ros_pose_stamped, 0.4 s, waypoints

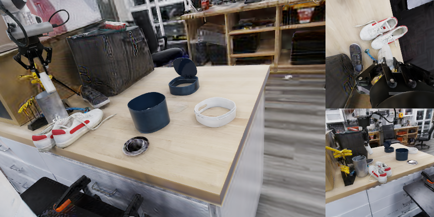R 432 435 247, -4 4 -100, -93 36 5, 27. Camera -24 -415 431, 72 52 -47, 48 -85 -21
pose: {position: {x: 0.4315, y: 0.4349, z: 0.2472}, orientation: {x: 0.566, y: -0.824, z: -0.026, w: 0.005}}
gripper: {position: 0.0267}

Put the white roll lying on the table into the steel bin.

pose: {position: {x: 0.4391, y: 0.4984, z: 0.2544}, orientation: {x: 0.627, y: -0.775, z: -0.050, w: -0.061}}
gripper: {position: 0.0004}
